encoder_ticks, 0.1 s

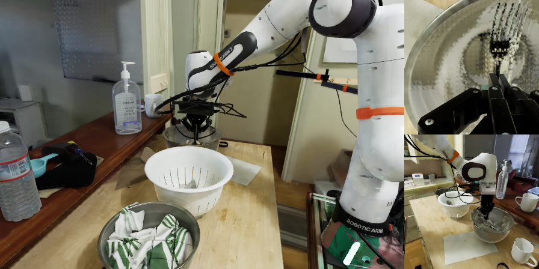R joints -8 15 -9 -117 -5 135 62, 576 -191 128, 2 -10 -99, 97 25 0, 7. Camera 221 636 511, 34 -86 -38, -92 -39 5
1956,2215,1946,722,1990,3579,2751,7

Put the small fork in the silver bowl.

1954,2266,1940,721,1980,3629,2763,0
